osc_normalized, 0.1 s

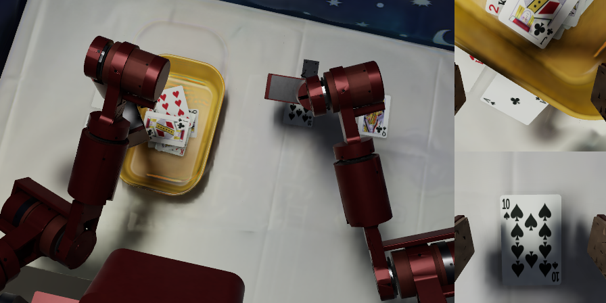R 533 -95 63, 35 2 -94, 6 -100 0, 65. L 398 197 109, -1 0 -100, -82 -57 1, 70. Camera 129 -41 1208, 22 5 -97, 22 -98 0

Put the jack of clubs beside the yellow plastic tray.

[0.000, 0.000, 0.000, 0.000, 0.000, 0.000, -0.72, 0.030, -0.064, -0.057, 0.001, 0.000, -0.223, -0.91]
